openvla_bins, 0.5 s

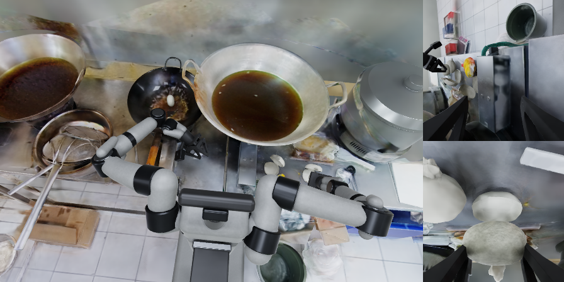R 498 182 1172, 12 0 99, -97 -23 12, 48. L -37 63 1076, 63 69 34, -67 28 69, 52. Camera 1185, 1 -51 -86

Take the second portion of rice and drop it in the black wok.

127 128 128 128 128 128 130 128 128 128 128 128 128 148
